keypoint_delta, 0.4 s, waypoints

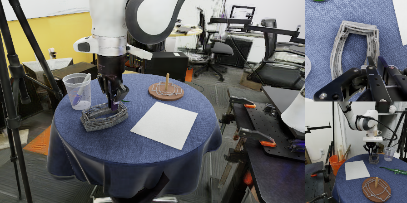R -106 309 478, -2 100 0, 69 2 -72, 14. Camera 378, 3 52 86, 100 -6 0

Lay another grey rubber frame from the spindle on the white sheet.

R590440639514502483497495471
